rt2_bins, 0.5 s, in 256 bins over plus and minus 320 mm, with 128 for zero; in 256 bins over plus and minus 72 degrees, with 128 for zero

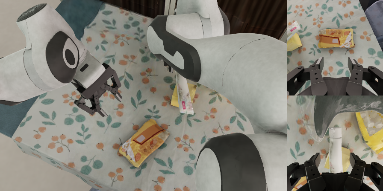R 640 40 135, -2 -1 -100, 46 -89 0, 61. L 408 181 177, 0 -43 -90, -94 32 -15, 51. Camera 123 -48 865, 45 19 -87, 40 -92 0

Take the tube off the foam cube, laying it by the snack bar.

0 128 128 114 129 127 129 72 128 128 128 128 128 128 103
